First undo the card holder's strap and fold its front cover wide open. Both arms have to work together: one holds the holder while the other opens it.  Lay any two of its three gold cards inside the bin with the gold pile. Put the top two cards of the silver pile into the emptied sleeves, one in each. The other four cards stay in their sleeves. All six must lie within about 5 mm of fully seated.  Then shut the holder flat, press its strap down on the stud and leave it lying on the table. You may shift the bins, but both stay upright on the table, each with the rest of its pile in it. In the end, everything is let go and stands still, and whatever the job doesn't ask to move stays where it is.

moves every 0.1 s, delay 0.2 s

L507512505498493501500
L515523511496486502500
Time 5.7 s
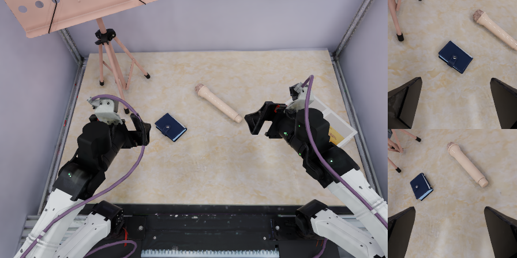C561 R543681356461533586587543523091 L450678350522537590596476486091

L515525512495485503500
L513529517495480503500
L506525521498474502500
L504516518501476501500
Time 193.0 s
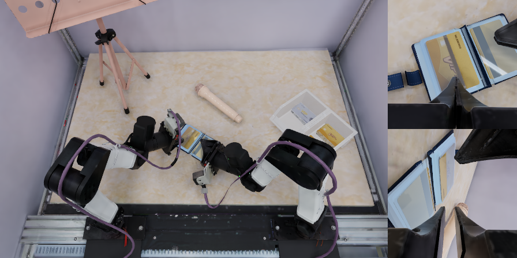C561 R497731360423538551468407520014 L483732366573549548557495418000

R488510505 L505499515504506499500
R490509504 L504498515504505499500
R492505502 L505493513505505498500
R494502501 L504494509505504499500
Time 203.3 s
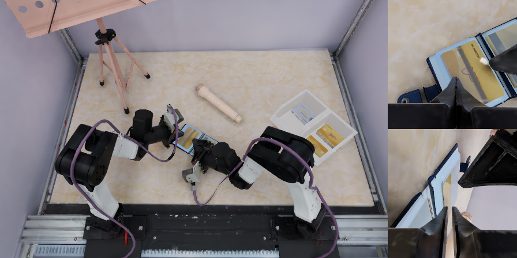C561 R490736363424538553469407521003 L484733371577545545551500414000

R496507500 L500503497
R497507500 L500503497
R498506499 L501503497
R498504499 L501503497
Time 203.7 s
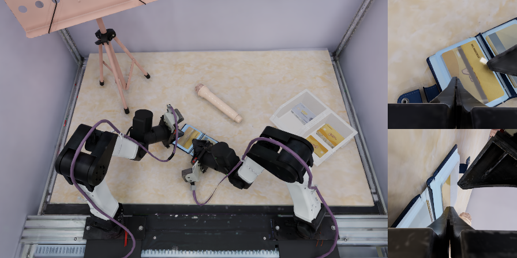C561 R490737363424538553468408521000 L484733371577545545551500414000

R499502499 L501503497
R500502499 L501503497
L501503497
L501503497
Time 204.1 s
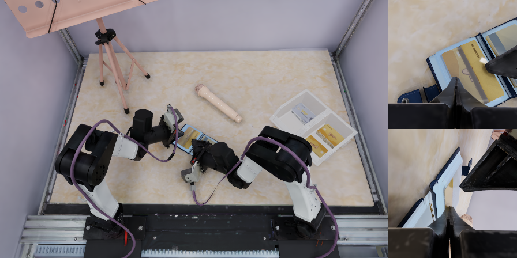C561 R489737363424538552468408521000 L484733371577545545551500414000

L501503497
R501502500 L501503497
L501503497
L501503497
R501502500 L501503497
L501503497
R499500501 L500501497498499500490
R497498503 L499498498
R495498504 L498498499
R493499506 L499498499
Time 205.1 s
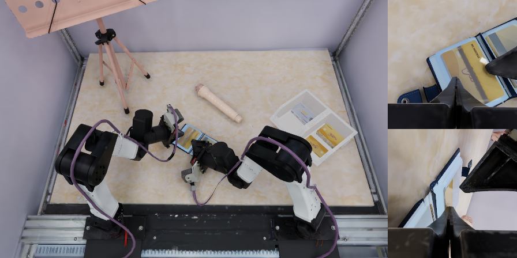C561 R489737363423538552468408521000 L484733371577545545551500414000

R495500504 L499498498
R496502503 L500498498
R499503501 L499498498
R499505501 L499498498
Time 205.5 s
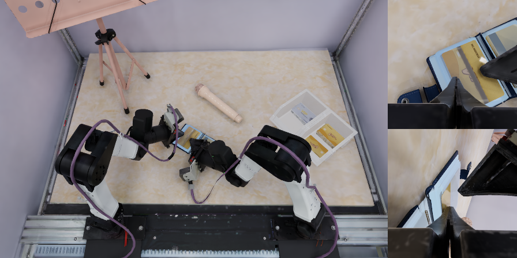C561 R487737364424539551467408521000 L484734371577545545551499414000

R499504501 L499498498
R500505500 L500498498
R502504498 L500498497
R505504497 L500498497
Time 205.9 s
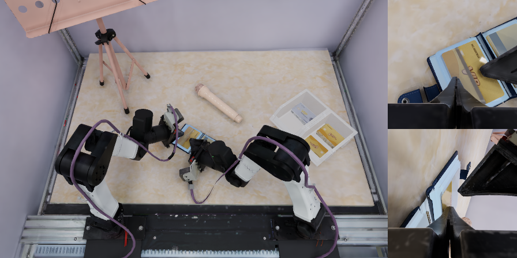C561 R487737364423538552468408520000 L484733371577545546551499414000

R507504495 L500498497
R510504493 L499498498
R510504494 L499498498
R511504493 L499499498
R511504492 L500499498
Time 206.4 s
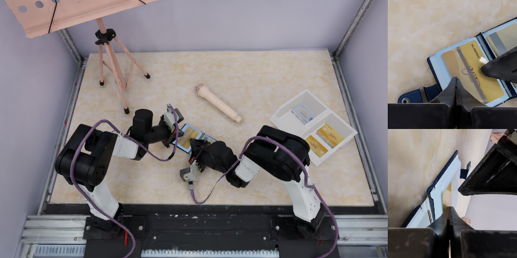C561 R488737364423537552468407520000 L484733371577545546551499414000

R511504493 L500499498
R509504494
R507504495
R507504495
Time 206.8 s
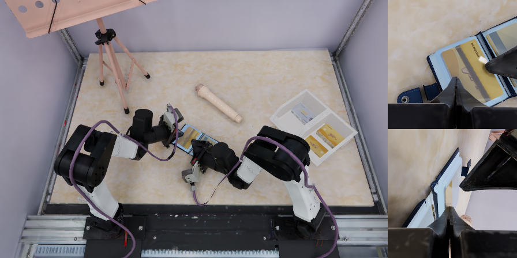C561 R489737363423537552469407519000 L483733371576546546552498415000

R507504495
R507504495
R506504496
R504504497
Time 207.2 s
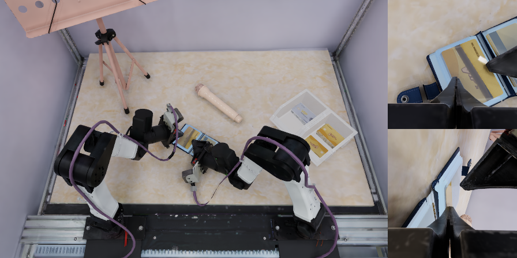C561 R490737363423537552469407520000 L483734371576546546552498415000

hold
R499496501
R499496501
R499496502
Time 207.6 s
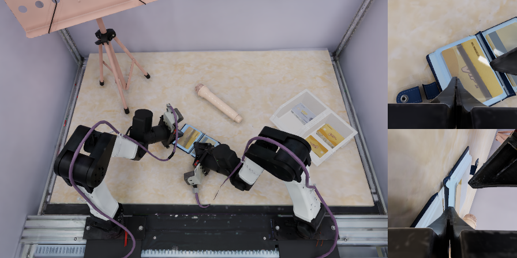C561 R491739361424540551466408521000 L483734371576546546552498415000

R499496502
R499496502
R499496501
R499496502
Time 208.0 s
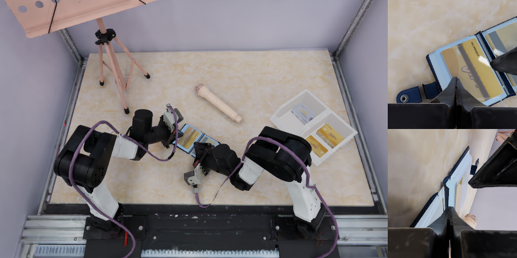C561 R491739361424540551466408522000 L483734371576546546552498415000

R499497501
R499497501
R500495500 L501502500
R502493499 L501505499
R502493499501500501509 L501505500
R501494499501500501509 L501504500
R500497500501500501509 L501504500
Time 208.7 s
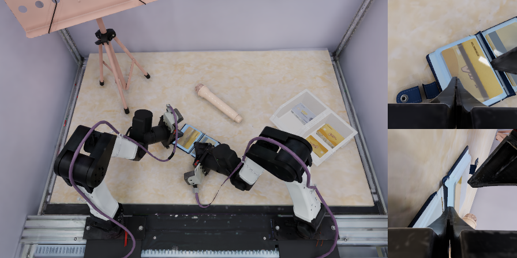C561 R491738361424540551467408522000 L483733371576546546552498415000

L502504500
L502504500
L502504500
L502504500
R500499500500500500507 L502504499
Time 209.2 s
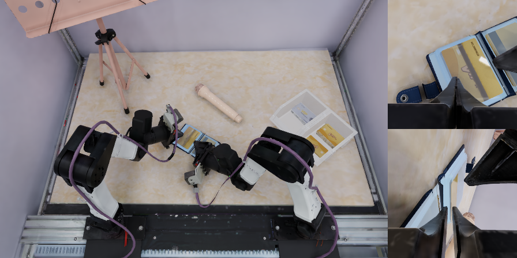C561 R492738361424539551467408522008 L483733371576545546552499415000

R499499500500500500507 L501504499
R499499500500500500505 L501504499
L501504499
L501504498
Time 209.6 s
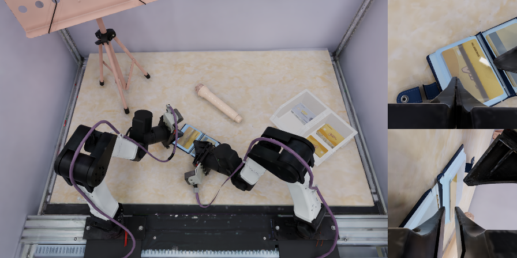C561 R491737361424539551467408521014 L483733371576545546552499415000

L501504498
R499502501 L501504498
R497502502 L501504498
R496502503 L501504498
R494502504 L501504498
R493502505 L501504498
R492502505 L500504498
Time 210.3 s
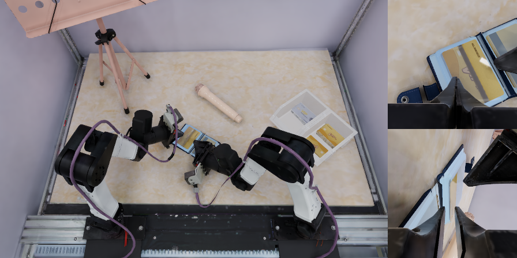C561 R491737361424539551467408521015 L483733371577545546552499415000

R493502504 L501504498
R495503503 L501504498
R496504502 L501504498
R497504502 L501504498
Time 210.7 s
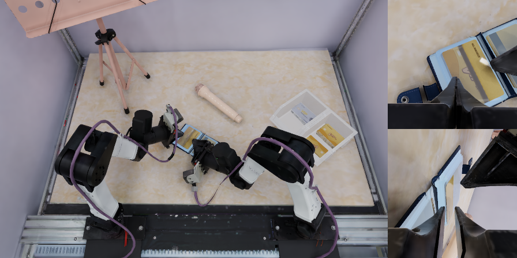C561 R490737362423539551468408521015 L483733371577545546552499415000

R496504502 L501504498
R497504502 L501504498
R499504501 L501504498
R500503500 L501504498
